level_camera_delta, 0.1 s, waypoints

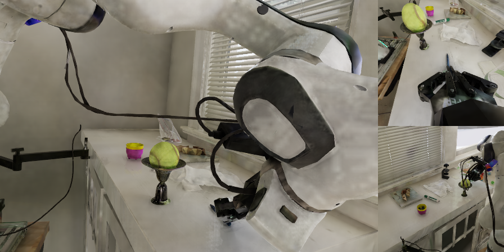R 96 223 450, -28 64 71, 93 0 36, 7. Camera 241, 1 13 99, 100 -9 0

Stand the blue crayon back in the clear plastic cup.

R500497500500500501493
